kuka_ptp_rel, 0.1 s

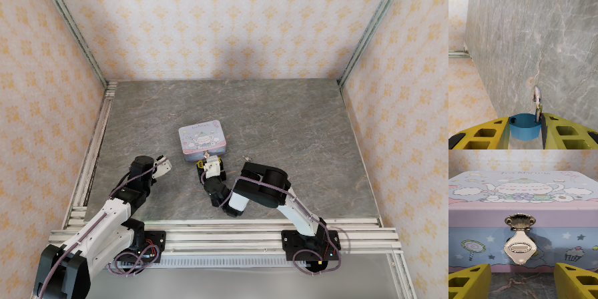R joints 67 132 48 71 51 10, 301 61 34, 96 25 -14, 25 -97 1, 46. L joints -16 46 16 -11 -26 55, 260 294 89, 78 20 -59, -49 -38 -78, 23. Camera -169 3 955, 49 -1 -87, -1 -100 0

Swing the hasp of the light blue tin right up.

R: PTP_REL {A1 0.02, A2 0.05, A3 0.07, A4 0.06, A5 0.03, A6 -0.03}
R: GRIP(41.6)
L: GRIP(11.7)
